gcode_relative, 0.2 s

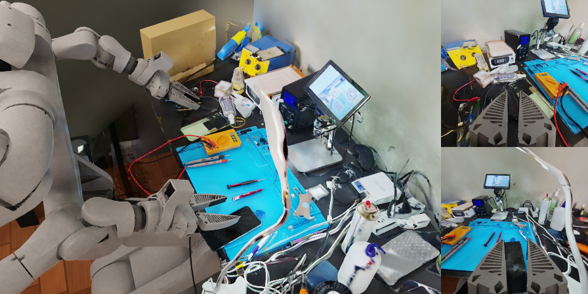R 354 -149 108, 89 13 -44, 14 -99 0, 59. L 411 341 67, 75 -23 -62, -28 -96 1, 28. Camera 142 -705 920, 23 67 -70, 95 -33 0

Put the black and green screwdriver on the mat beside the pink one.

T1 G91 G1 X0.0 Y0.0 Z0.0 A0.0 B0.0 C0.0 S60.2
T2 G91 G1 X-2.0 Y28.7 Z-4.1 A0.1 B-0.2 C-1.9 S29.9
